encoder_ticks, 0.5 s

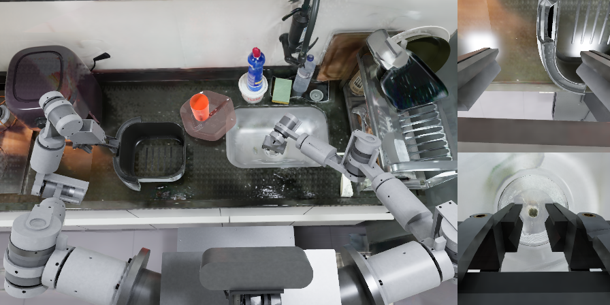R joints 152 -92 -158 -27 49 64 70, 517 -170 -153, 22 -9 -97, -33 -94 1, 23. L joints 50 69 -83 -111 -49 139 -51, 392 468 205, -1 -1 -100, -1 -100 1, 74. Camera -14 37 1298, 34 0 -94, -1 -100 0
3773,997,255,1740,2603,2771,2839,23,2613,2833,1106,783,1490,3627,1472,74

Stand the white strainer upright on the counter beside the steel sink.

3773,997,255,1740,2603,2771,2839,0,2613,2833,1106,783,1490,3627,1472,74
